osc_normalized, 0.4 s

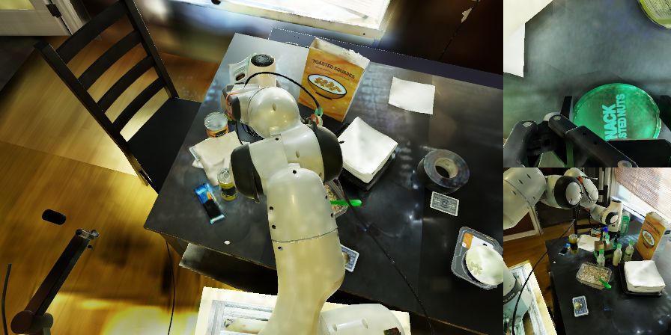R 720 177 2, 0 0 -100, 100 -1 0, 84. Camera 8 126 1035, 46 6 -89, 12 -99 0

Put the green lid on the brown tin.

[-0.006, 0.017, 0.112, 0.010, 0.001, 0.011, -0.66]
